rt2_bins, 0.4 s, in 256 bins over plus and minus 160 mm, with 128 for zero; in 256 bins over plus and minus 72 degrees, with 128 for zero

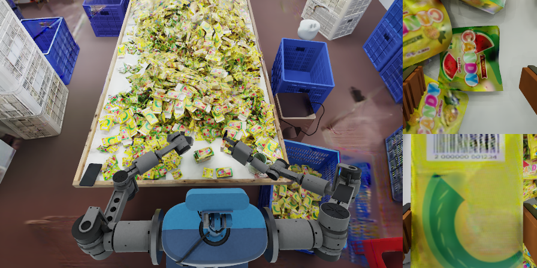R 493 -98 195, 65 76 2, 4 0 -100, 55. L 575 140 57, 42 -6 -91, -14 -99 0, 57. Camera -123 40 1238, 54 -1 -84, -1 -100 0

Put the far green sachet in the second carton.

0 140 142 150 182 140 146 59 128 128 128 128 128 128 46
